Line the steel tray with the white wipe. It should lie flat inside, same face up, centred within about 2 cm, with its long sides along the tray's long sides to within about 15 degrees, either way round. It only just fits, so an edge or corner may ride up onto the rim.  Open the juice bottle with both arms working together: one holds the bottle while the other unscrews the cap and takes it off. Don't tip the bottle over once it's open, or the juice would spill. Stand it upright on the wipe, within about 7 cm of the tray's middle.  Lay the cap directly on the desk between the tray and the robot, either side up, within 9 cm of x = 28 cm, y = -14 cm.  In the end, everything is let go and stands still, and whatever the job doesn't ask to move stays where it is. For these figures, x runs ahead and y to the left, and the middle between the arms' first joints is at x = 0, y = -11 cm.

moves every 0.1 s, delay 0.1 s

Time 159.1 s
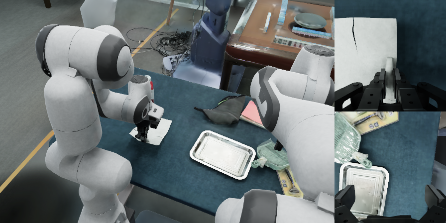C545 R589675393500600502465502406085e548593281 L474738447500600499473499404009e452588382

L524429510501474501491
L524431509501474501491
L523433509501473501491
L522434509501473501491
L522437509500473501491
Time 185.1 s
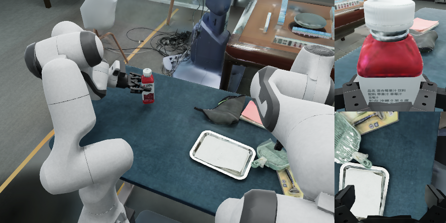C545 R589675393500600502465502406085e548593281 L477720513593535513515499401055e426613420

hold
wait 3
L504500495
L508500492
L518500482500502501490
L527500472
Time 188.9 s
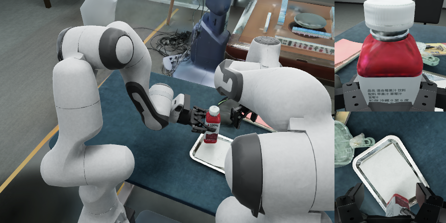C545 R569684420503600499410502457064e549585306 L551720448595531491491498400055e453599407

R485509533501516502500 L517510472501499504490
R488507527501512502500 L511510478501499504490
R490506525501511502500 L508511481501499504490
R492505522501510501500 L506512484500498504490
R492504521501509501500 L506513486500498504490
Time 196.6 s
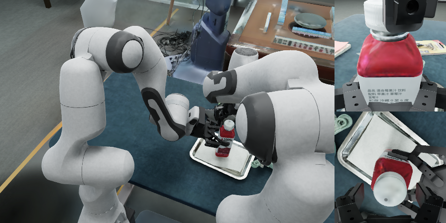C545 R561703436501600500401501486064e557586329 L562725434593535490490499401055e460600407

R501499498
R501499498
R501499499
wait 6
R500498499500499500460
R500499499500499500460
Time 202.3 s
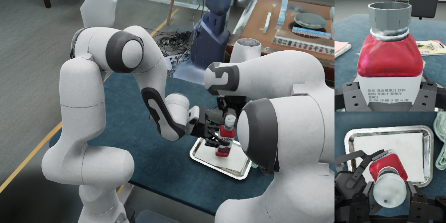C545 R560695433500600501584501446038e557585324 L562724434593535490490499401055e460600407

hold
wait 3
R498499494500502500490 L500502499
R496498490500504500490 L500502500
R491497476500509500490 L500504500
R485496463500514500490 L500505500
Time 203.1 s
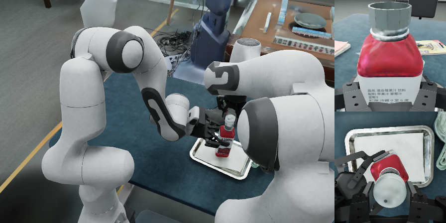C545 R560695433499600501583501445038e557585324 L562725433593535490490499401055e460600407

R487496464501512499490 L500504501
R486495455501514499490 L501505501
R486496450502516498490 L501505501
R485497446502518498490 L502505501
R485504443502519498490 L502505501
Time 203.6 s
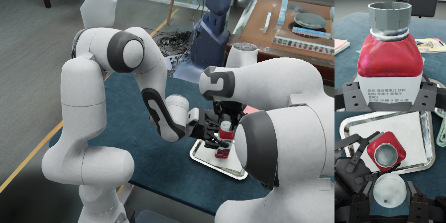C545 R554695424498600499574501433038e554585316 L562727433593535490489499401055e460601408

R485510442502521498490 L502505502
R488513447502520498490 L501505502
R491521452503520497490 L501504502
R492528457504520497490 L501503501
R494531461504519497490 L501501501
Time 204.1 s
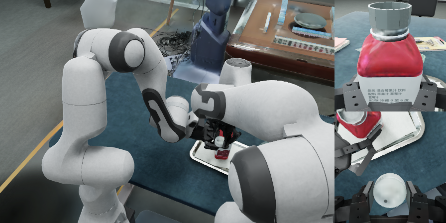C545 R547699408498600498558499418038e550586303 L562729433593535490489499401055e460603410

R495536463504519498490
R496538465504519498490
R497538468504519497490
R499541471504517497490
R500544475504515497490
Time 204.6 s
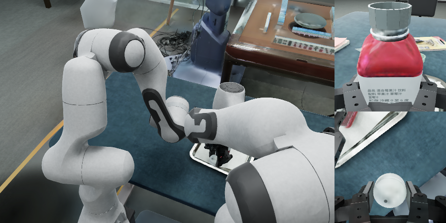C545 R542712397498600498539499408038e548587300 L562729433593535490489499401055e460603410

R501544479503513498490
R501549485502510499490
R501553490501507499490
R500553493501506500490
R501552494500504500490
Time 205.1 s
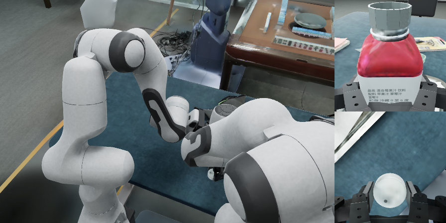C545 R542727392501600502529501404038e548586307 L562729433593535490489499401055e460603410

R503547496499503500490
R504541497
R503531498
R500524499
R499519500
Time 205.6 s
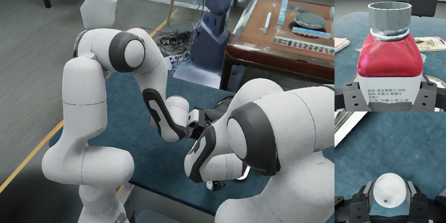C545 R542741390501600500528500404038e553586329 L562729433593535490489499401055e460603410

R498515501
R498514501
R499513501501502502490
R499513501501502502490
R497511500501502502490
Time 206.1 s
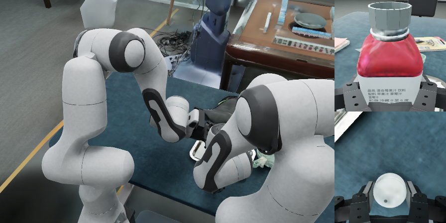C545 R543746391502600500528500404038e559588338 L562729433593535490489499401055e460603410

R495510499
R493509499
R493506499
R493504500
R494502500
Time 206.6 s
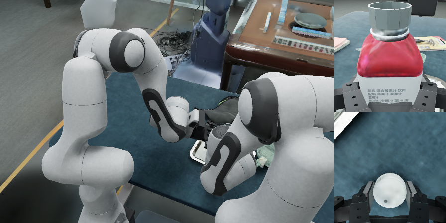C545 R543749391502600500527499404038e561589343 L562729434593535490489499401055e460603410

R495501500
R495501500
R495501499
R496502499
R497502498
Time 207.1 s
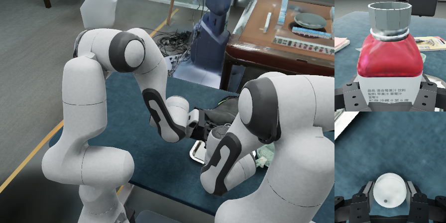C545 R542749391501600501526500404038e561590344 L562729434593535490489499401055e460603410

R499501498
hold
hold
hold
hold
R501499499500500500516 L501500500500500500530
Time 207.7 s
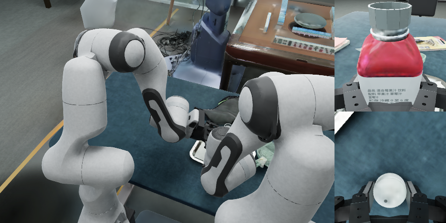C545 R542750391500600501526501403038e562590345 L562729434593535490489499401055e460603410

R501499499500500500516 L501500500500500500530
R501499499500500500516 L501500500500500500530
R501499499500500500511 L500501500500500500523
L499502499500500500511
L498503499
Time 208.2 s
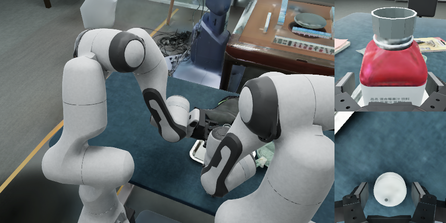C545 R542750391500600501526501403054e562590345 L563728434593535490489500401084e461603410

L498503499
L498503499
L498502499
L498502499
L498501500
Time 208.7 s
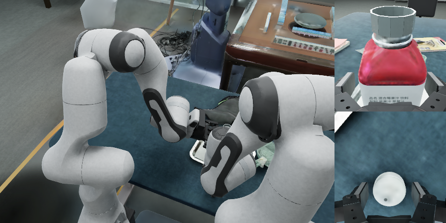C545 R542750391500600501526501403054e562590345 L563729434593535489489499401084e461603411

L498501500
L498500500
hold
R500497501 L496499500
R500494500 L494498500
R501482500 L482495501
